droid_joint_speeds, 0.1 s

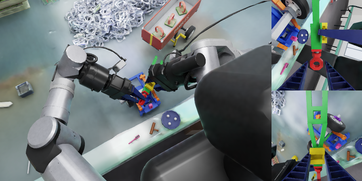R joints -41 -44 40 -134 -43 87 39, 335 -43 177, 40 30 -87, -71 -50 -49, 33. L joints -67 34 -57 -52 125 96 103, 296 20 180, -59 -63 -51, -28 -43 86, 43. Camera 92 151 918, 31 -17 -94, -48 -88 0

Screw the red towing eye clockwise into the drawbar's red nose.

[0.00, 0.00, 0.00, 0.00, 0.00, 0.00, 0.00, 1.00, -0.19, -0.01, 0.03, 0.46, 0.04, 0.37, 0.22, 0.58]
